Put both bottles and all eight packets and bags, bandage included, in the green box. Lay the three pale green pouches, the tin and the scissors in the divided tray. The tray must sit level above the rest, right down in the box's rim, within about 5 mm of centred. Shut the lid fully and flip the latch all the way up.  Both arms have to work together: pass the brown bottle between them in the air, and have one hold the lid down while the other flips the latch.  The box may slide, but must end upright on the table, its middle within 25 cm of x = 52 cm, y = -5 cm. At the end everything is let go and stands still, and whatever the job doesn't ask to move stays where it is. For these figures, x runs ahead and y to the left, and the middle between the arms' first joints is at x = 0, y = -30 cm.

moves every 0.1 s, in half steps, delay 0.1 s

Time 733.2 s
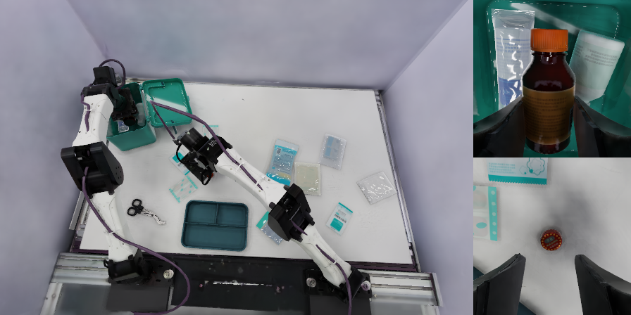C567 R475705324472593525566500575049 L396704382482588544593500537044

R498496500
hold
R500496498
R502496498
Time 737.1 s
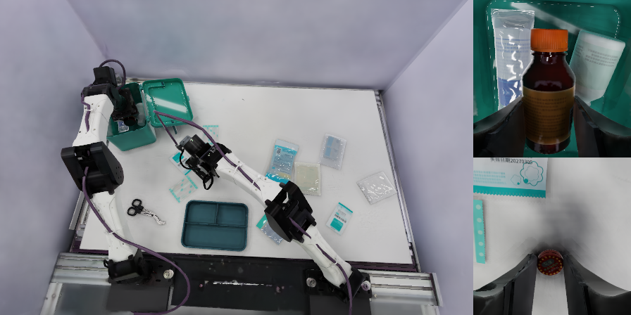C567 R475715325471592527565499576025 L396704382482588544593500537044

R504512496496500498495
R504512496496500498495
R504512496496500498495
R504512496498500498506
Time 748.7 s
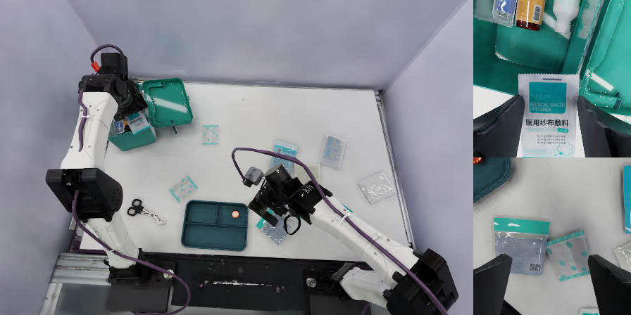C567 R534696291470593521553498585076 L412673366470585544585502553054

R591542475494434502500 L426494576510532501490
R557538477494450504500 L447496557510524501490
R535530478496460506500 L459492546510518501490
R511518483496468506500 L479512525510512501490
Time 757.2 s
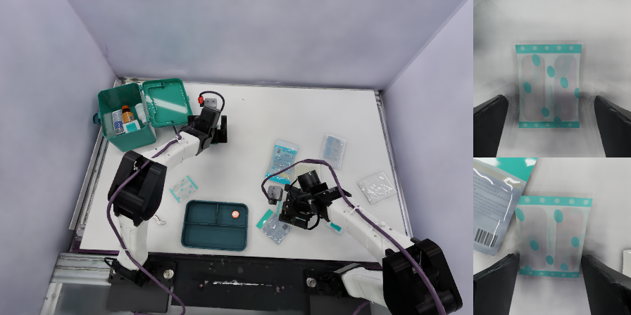C567 R552714288464593508525502597062 L476713366500575566600501500086

R504504500 L498514492498502500491
R504504502 L500512492498502500491
R502504502 L500510492498502500491
R502504502 L498512492496502500491
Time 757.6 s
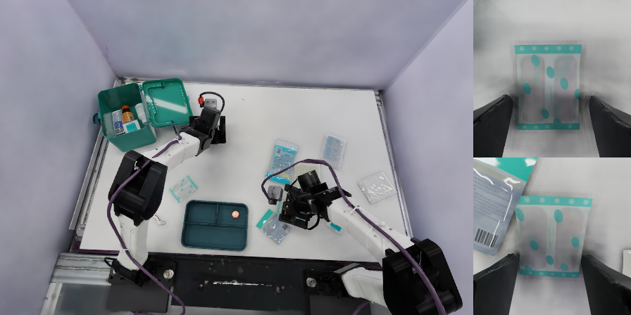C567 R552714288464593508525502597062 L476713366500574567600500500076

R504504500 L498510492496502500491
R504504500 L500508494496502500491
R504504500 L500508494496502500491
R504504500 L498506494496500502491
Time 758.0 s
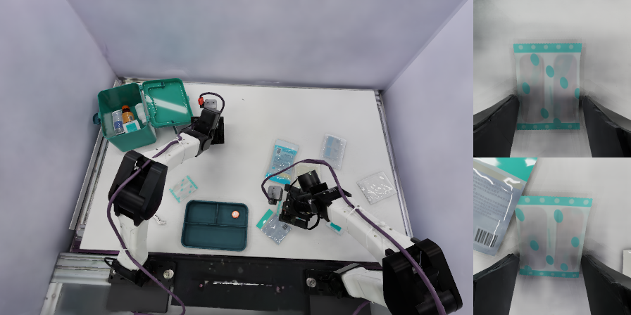C567 R552714288464593508525502597062 L476713366500574567600500500064

R504504500 L498506494498500502491
R504504500 L496506494498500502495
R502504502 L498506494498500502495
R504504500 L498506494498500502495
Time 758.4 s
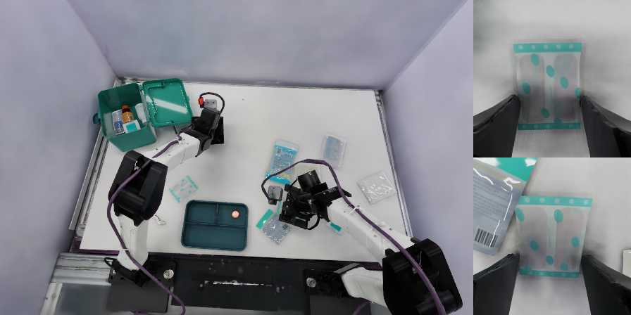C567 R552714288464593508525502597062 L476713366500574567600500500062

R504504500 L498506494496500502506
R504504500 L498506494
R504504500 L498506494
R502504502 L498506494
R504504500 L498506494
R504504502 L498506494
R504504502 L498506494
R502504502 L498470492498500500490
R502504500 L497432490
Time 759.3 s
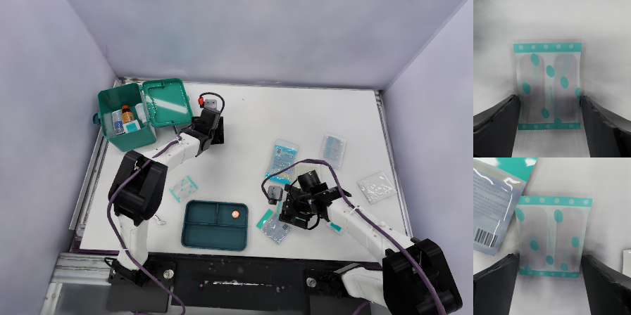C567 R552714288464593508525502597062 L476713366501574567600500500062

R502504502 L496416462498516500490
R504504502 L496398438500534500490
R504504502 L503398420508558496490
R504504500 L511398421514578491490
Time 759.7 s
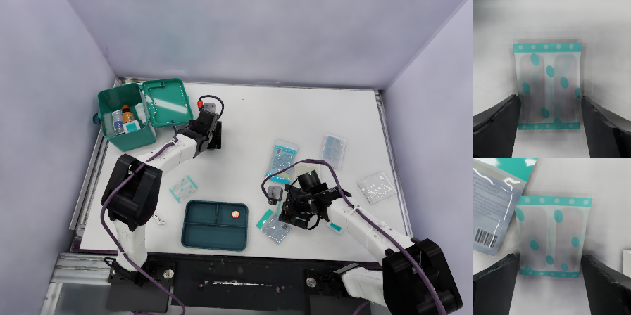C567 R552714288464593508525502597062 L473711356502580560600504493062

R504504500 L515410421517590487490
R504504500 L522422423521596483490
R504504502 L519428419521600483490
R502504502 L521428417523602481490
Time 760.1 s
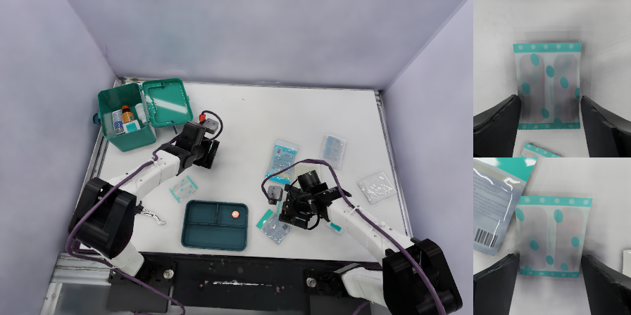C567 R552714288464593508525502597062 L472706337525583550590500456061

R504504500 L525426416525604481490
R504504500 L521432405521604481490
R504504500 L518442399519604483490
R502504500 L516448395515604483490
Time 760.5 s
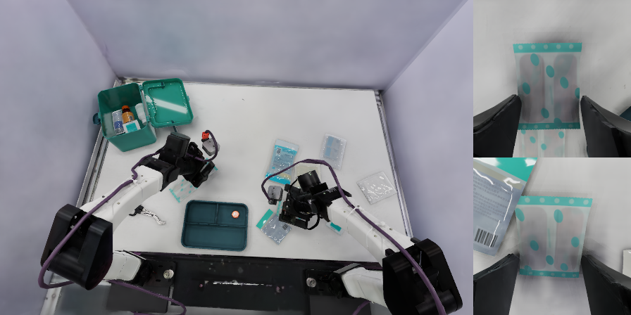C567 R552714288464593508525502597062 L472701321549580535561497421061

R502504500 L514456391513600483490
R504504502 L511462385511592483490
R504504500 L507472383509578483490
R504504500 L507476383509564483490
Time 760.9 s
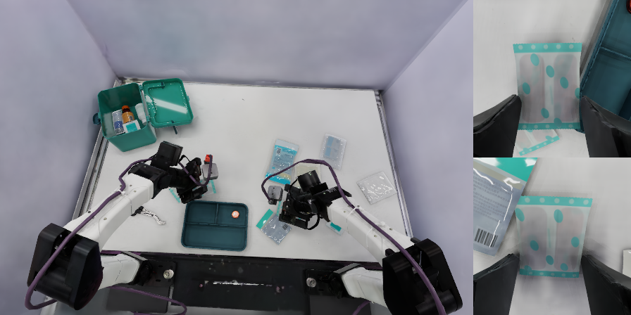C567 R552714288464593508525502597062 L472699304561579510522496403061

R504504502 L509478407509550483490
R504504500 L514478431509538483490
R502504502 L518476461509528483490
R504504500 L519478477509520483490
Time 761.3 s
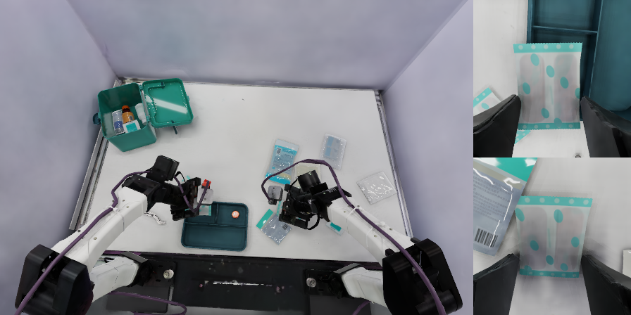C567 R552714288464593508525502597062 L470700290562578496500495400061

R504504500 L519476489509514483490
R502504502 L520474495509510483490
R504504500 L520472501509508483490
R504504502 L520472503509506483490
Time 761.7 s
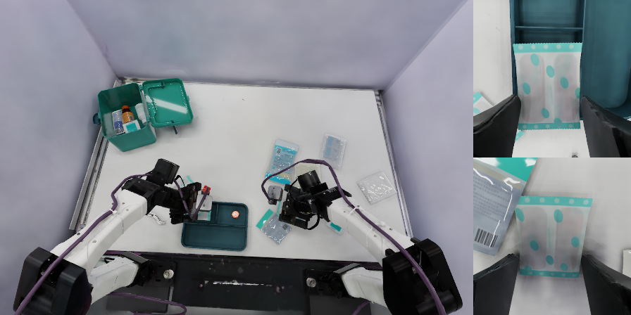C567 R552714288464593508525502597062 L470700287562578493495495400062

R502504500 L520472503507506486490
R502504500 L520472503507504486490
R504504500 L518476503507504486490
R504504500 L514482505505504490490
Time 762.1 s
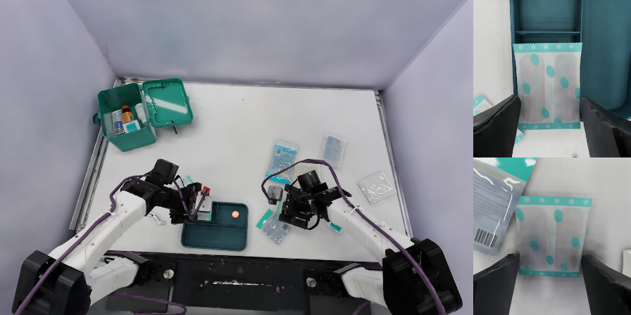C567 R552714288464593508525502597062 L471699287565576493494497400062

R504504500 L510490505504502494490
R504504500 L504496506
R504504500 L502498508
R502504500 L500498508
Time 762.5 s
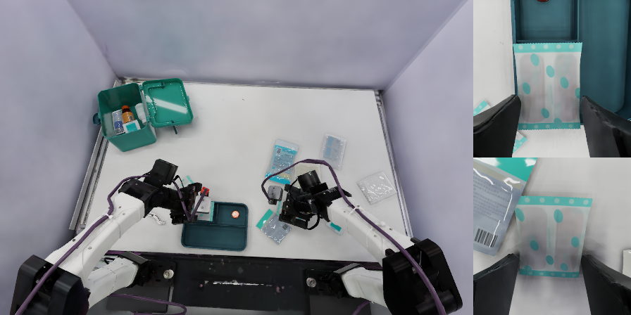C567 R552714288464593508525502597062 L472697287567574493492498400062

R504504500 L500500508
R504504502 L500500506
R504504500 L500500506
R504504500 L500500504
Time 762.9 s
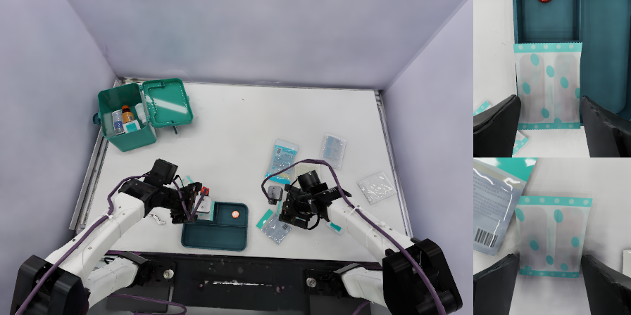C567 R552714288464593508525502597062 L472697287568573494492499400062

R504504500
R502504502
R504504500 L498512502
R504504500 L498524502
R504504500 L498532502
R504504502 L496538496
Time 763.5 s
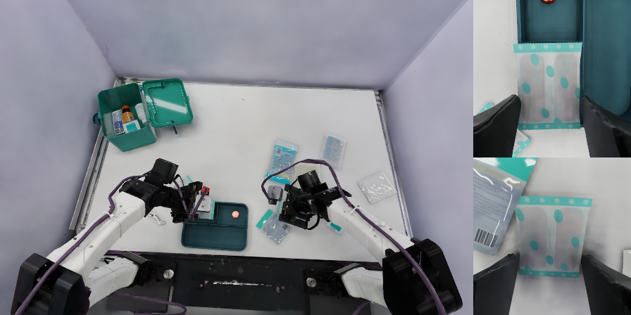C567 R552714288464593508525502597062 L473697288568573495492500400062

R504504502 L494538492
R504504500 L494536492
R502504502 L494532494
R504504500 L494530492
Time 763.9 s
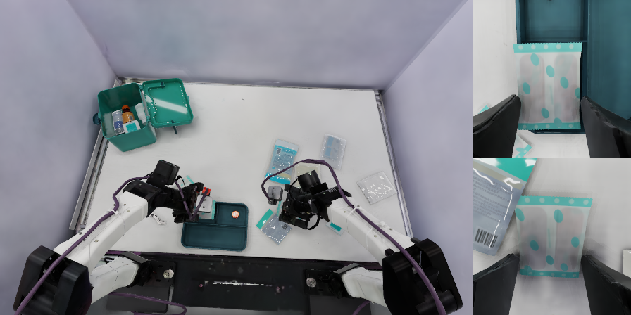C567 R552714288464593508525502597062 L473701289568573495492500400062

R504504500 L491524490
R504504500 L491518490
R504504500 L491514490
R504504502 L491514490
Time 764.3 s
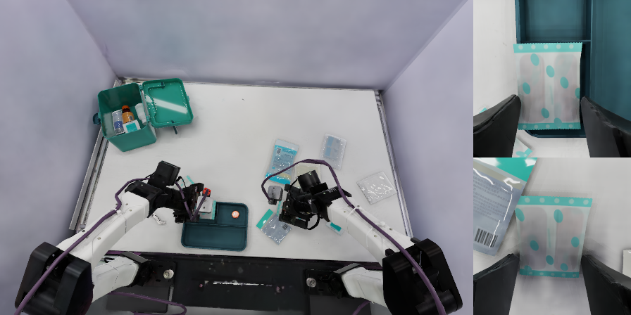C567 R552714288464593508525502597062 L473703289568573495492501400062

R504504500 L491514488
R504504500 L491514488
R504504500 L491514490
R504504500 L494508494
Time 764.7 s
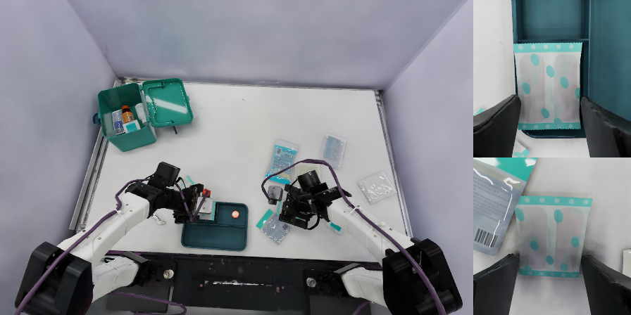C567 R552714288464593508525502597062 L473704288568573494492500400062

R502504500 L496504498
R504504500
R504504502
R504504500 L498500500500500500514
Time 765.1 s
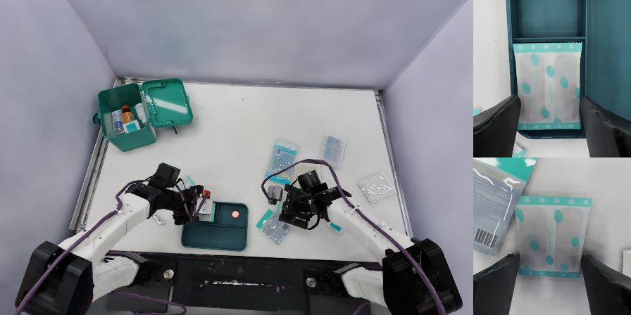C567 R552714288464593508525502597062 L472705287568573494492499400062

R504504500 L500500500500500500510
R502504500 L500500500500500500508
R504504500
R504504500
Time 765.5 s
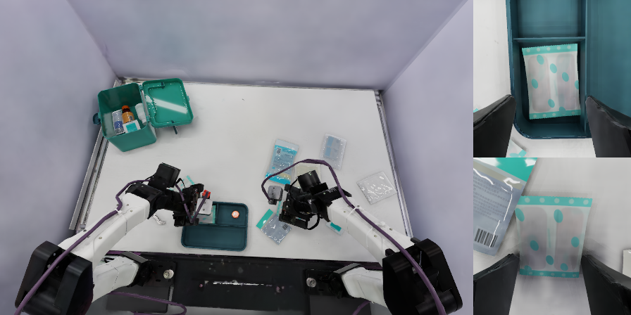C567 R552714288464593508525502597062 L472705287568573494491499400071

R504504500
R504504500
R504504502
R504504500
R504504500 L496468504500498502500
R502504500 L494434506500496502500
R504504502 L476422533499474514506
R504504500 L458418565501452524506
R504504500 L444454573494432534505
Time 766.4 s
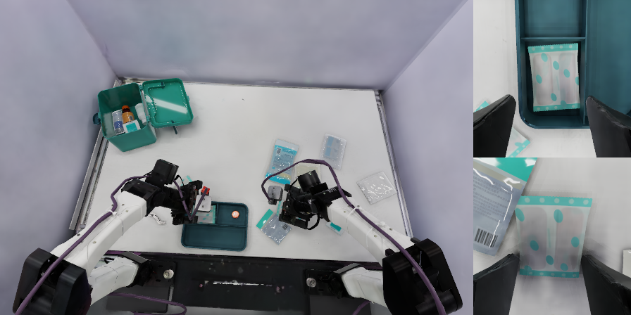C567 R552714288464593508525502597062 L472698290566575497495500400074

R504504500 L438486566486422539500
R502504500 L439510562482416541500
R502504500 L440518566482414543500
R504504502 L442526573488424537500
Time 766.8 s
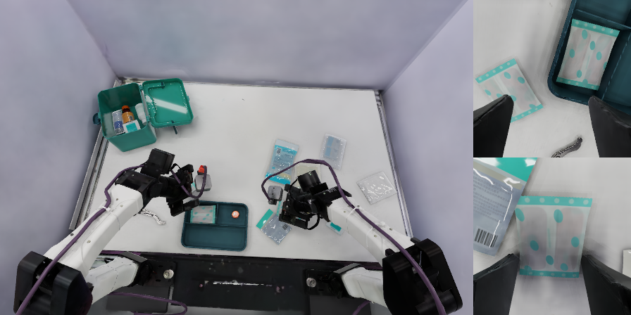C567 R552714288464593508525502597062 L464697299551585511527496404077

R504504502 L444530579496436528500
R504504500 L456528569501452520500
R504504500 L466520562505464514500
R504504500 L483504553508478508500
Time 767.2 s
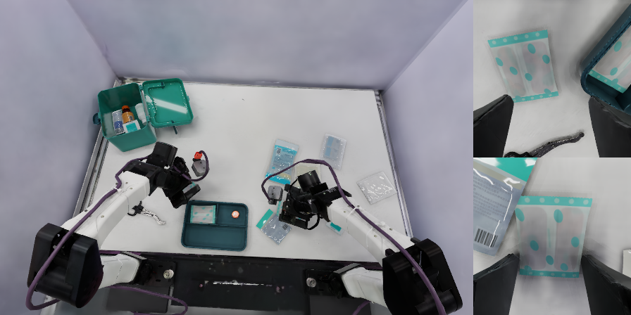C567 R552714288464593508525502597062 L456705305532593515555494417077

R504504500 L493494546510484503500
R504504500 L496488540512490503500
R504504500 L500484536512492501500
R504504500 L500484532510494501500
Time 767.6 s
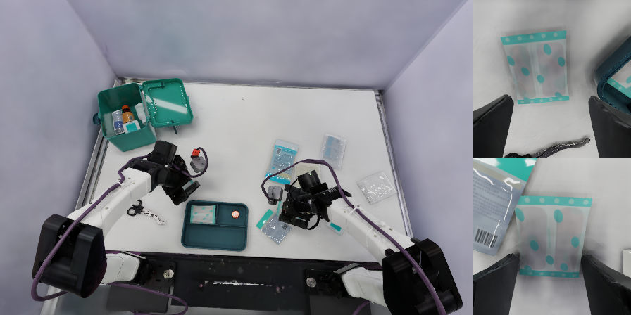C567 R552714288464593508525502597062 L455707308530594516558495419077

R504504500 L500484530510494501500
R504504500 L500484528508494502500
R504504500 L500484528508494502500
R504504500 L501486524508494502500
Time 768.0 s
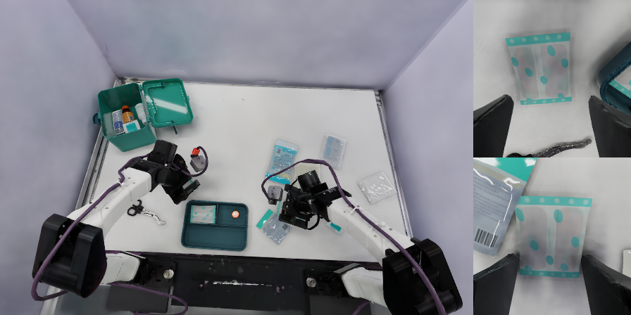C567 R552714288464593508525502597062 L455706309530594518559497419077

R504504500 L501492516506496500500
R504504500 L498498506
R504504500
R504504500
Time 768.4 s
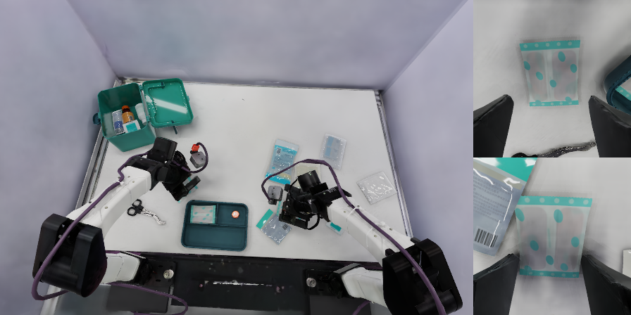C567 R552714288464593508525502597062 L455705312529593521561499420077

R504504500
R504504500
R504504500 L506514502500496500500
R504504500 L512530503500490500500
R504504500 L512540503500490500500
R504504500 L510550497496492502500
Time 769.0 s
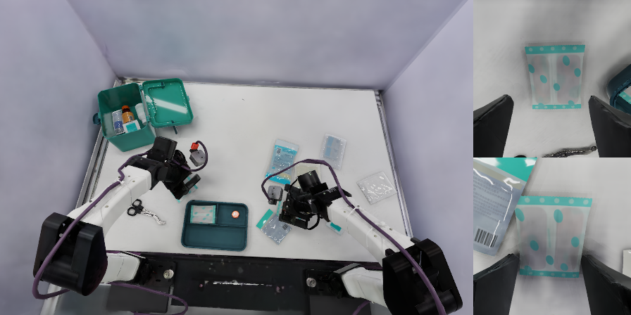C567 R552714288464593508525502597062 L455706314529593525564500423077

R504504500 L507548488
R504504500 L505544486
R502504500 L503536486
R504504500 L503532484
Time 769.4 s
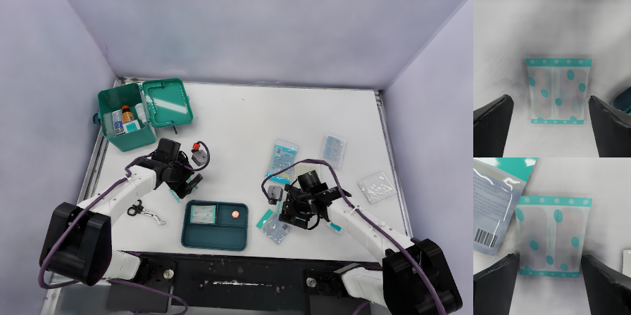C567 R552714288464593508525502597062 L455711314528593524566500425077

R504504500 L503530484
R502504500 L503528482
R504504500 L503524480496502500495
R504504500 L503522480496502500495
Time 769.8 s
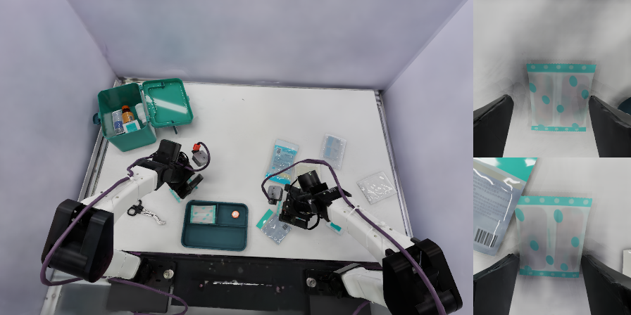C567 R552714288464593508525502597062 L456713315528593525566501425076

R504504500 L501518478494504502491
R504504500 L503516480494504502491
R504504500 L501516480494504502491
R504504500 L501516480494504502491
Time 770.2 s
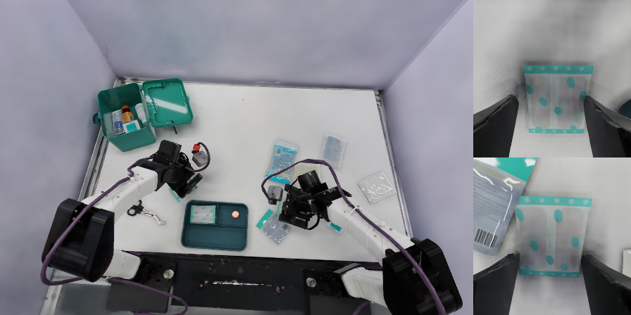C567 R552714288464593508525502597062 L456713315528592526566501425065

R504504500 L501516480494504502491
R504504500 L499514482496502502491
R504504500 L495514484496502502491
R504504500 L495514486496500502491
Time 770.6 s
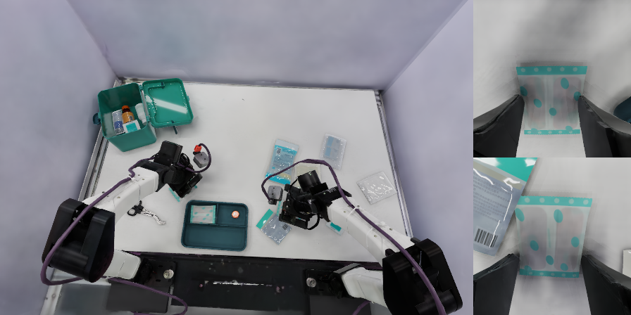C567 R552714288464593508525502597062 L457713314529592525565500424055

R504504500 L495514486496500502491
R504504500 L493514486496500504491
R504504500 L491514486496500504491
R504504500 L489514489496500504491
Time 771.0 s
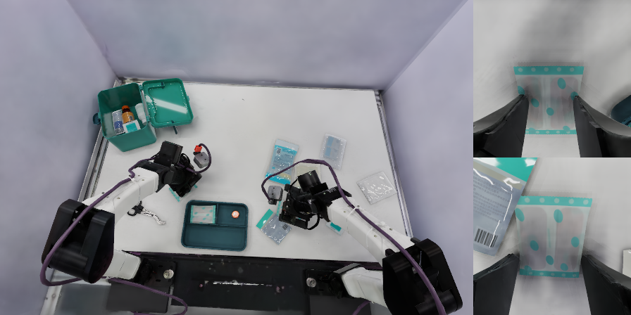C567 R552714288464593508525502597062 L457713314530592525565499424045

R504504500 L489516489496500504491
R504504500 L489516487494500504491
R504504500 L489516485494500504491
R502504500 L487516485494500506491
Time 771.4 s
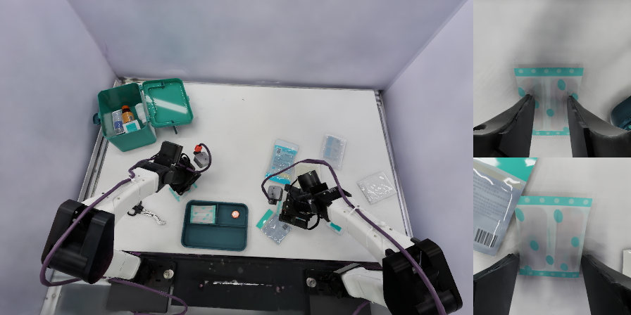C567 R552714288464593508525502597062 L457713314530592526565500424032

R504504500 L487516485494500506491
R504504500 L487516485494500506491
R504504500 L487516485494500506491
R504504500 L487516485494500506491
